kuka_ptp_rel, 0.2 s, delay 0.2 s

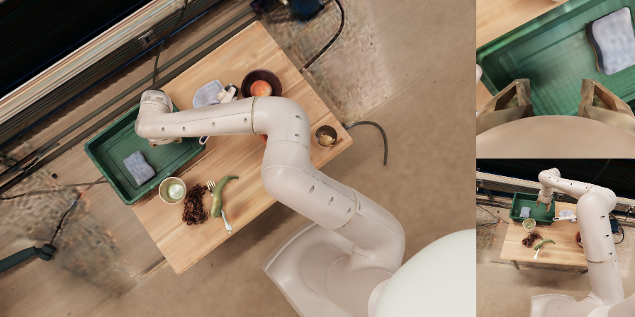R joints 28 56 22 53 -12 74 -107, 702 167 117, -8 14 -99, 45 89 9, 86. Camera 398 120 1348, 9 -8 -99, -63 -78 1

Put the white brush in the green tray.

PTP_REL {A1 -5.88, A2 -1.84, A3 0.65, A4 3.70, A5 2.18, A6 -3.81, A7 5.71}
GRIP(72.3)
